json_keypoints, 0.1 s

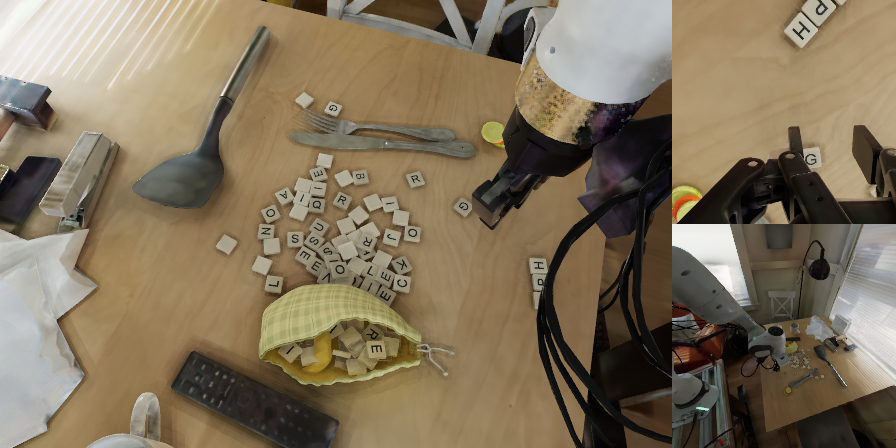R 457 -60 65, 1 1 -100, 72 70 2, 39. Camera 620 214 539, 4 -45 -89, -100 -7 -1
{"arm": {"points": [455.5, -61.4, 185.0, 435.7, -80.5, 64.5, 478.2, -39.4, 65.5]}}

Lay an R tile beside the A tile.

{"arm": {"points": [478.1, -76.7, 174.0, 463.2, -102.6, 54.0, 493.5, -51.0, 54.0]}}
